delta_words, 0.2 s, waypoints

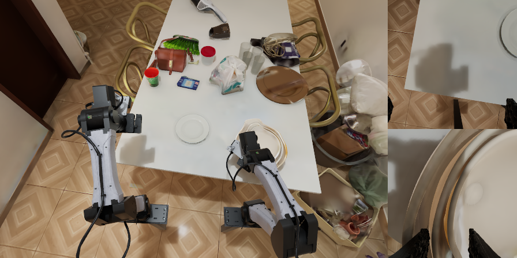R 266 849 344, 24 89 38, 57 -45 69, 36. L -242 656 398, 1 88 47, 100 0 -1, 94. Camera 961, 1 86 50, 100 -2 0

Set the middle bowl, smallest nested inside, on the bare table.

R right 8 down 22 away 11 tipnear 1 cw 1 close 1
